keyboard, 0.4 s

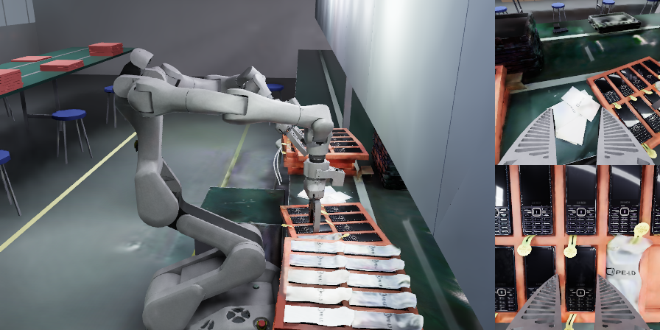R 235 771 1507, 0 100 1, 9 1 -100, 63. L 242 605 1843, 64 74 -21, -32 1 -95, 81. Base. Camera 815, 0 34 94, 100 0 0

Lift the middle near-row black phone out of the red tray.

R> a2 f5 s4 x5 L> x1 B 1 0 0.1
